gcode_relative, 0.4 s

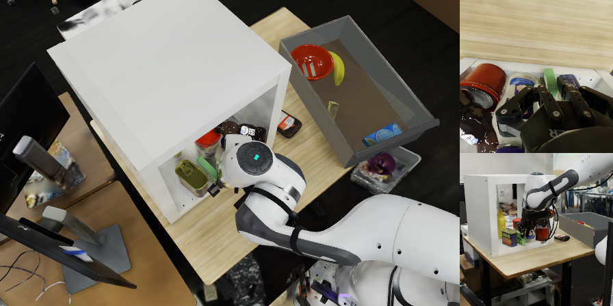R 470 173 101, 31 0 -95, -8 100 -2, 29. Camera 172 392 1031, 34 -28 -90, -64 -76 -1

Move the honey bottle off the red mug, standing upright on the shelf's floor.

G91 G1 X-14.0 Y-26.1 Z30.5 A-6.9 B-1.8 C7.5 S29.0
